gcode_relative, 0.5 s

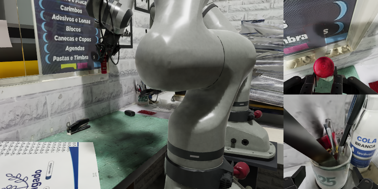R 599 -618 71, 81 -32 -49, -36 -93 1, 88. L 635 -252 322, 56 -18 -81, -32 -95 0, 30. Camera -121 631 372, 50 -84 -20, -86 -51 0

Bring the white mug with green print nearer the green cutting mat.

T1 G91 G1 X18.1 Y-6.8 Z-6.3 A0.0 B0.0 C0.0 S87.7
T2 G91 G1 X0.1 Y1.6 Z-54.0 A0.1 B0.0 C0.0 S0.1
